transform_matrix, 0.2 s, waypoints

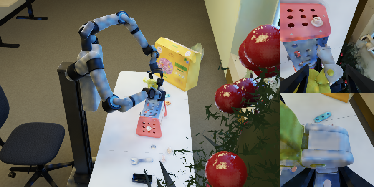R 428 104 211, 12 80 -59, 99 -17 -2, 32. L 408 190 265, 32 -48 -82, 94 7 32, 55. Camera 500 -1527 1342, -10 82 -56, 99 12 0
right matrix: 0.116 0.986 0.122 0.428 0.576 -0.167 0.800 0.104 0.809 -0.022 -0.587 0.211; gripper: 0.032
left matrix: 0.092 0.944 0.317 0.408 0.876 0.074 -0.477 0.190 -0.474 0.322 -0.820 0.265; gripper: 0.055

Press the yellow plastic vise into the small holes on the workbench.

right matrix: 0.106 0.987 0.125 0.428 0.569 -0.163 0.806 0.105 0.816 -0.014 -0.578 0.204; gripper: 0.000
left matrix: 0.096 0.953 0.286 0.400 0.878 0.055 -0.476 0.190 -0.469 0.297 -0.832 0.261; gripper: 0.056
